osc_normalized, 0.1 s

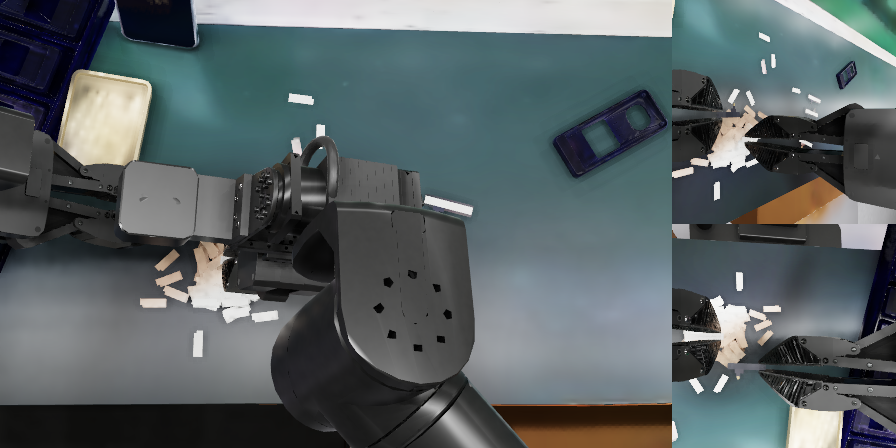R 274 -162 44, 1 32 -95, 100 -4 0, 5. L 308 -106 54, -3 -79 -62, -100 4 0, 5. Camera 156 -209 850, 18 -5 -98, 1 -100 5

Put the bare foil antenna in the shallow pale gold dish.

[-0.003, 0.011, -0.012, -0.005, 0.001, 0.003, 1.00, 0.024, 0.033, 0.001, 0.012, -0.002, 0.009, 1.00]
